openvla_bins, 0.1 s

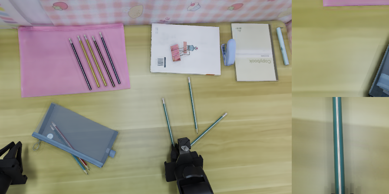R 89 156 599, -15 -44 89, 98 -16 9, 10. L -347 132 520, -8 -63 77, 100 -3 7, 14. Camera 624, 6 -18 -98

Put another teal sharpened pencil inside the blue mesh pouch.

128 128 128 129 128 128 0 128 128 128 128 128 128 36
